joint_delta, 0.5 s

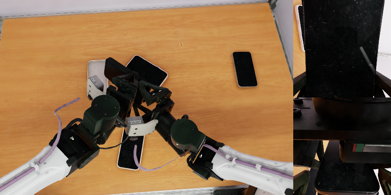R joints 54 85 30 48 17 -68, 290 0 202, 81 58 -12, 29 -22 93, 91. L joints -47 81 45 12 -16 -94, 324 22 202, 80 -46 -40, 31 -25 92, 75. Camera 58 -6 816, 35 -2 -94, -7 -100 -1

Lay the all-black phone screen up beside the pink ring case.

R499493498498497499469 L503504501503500499485
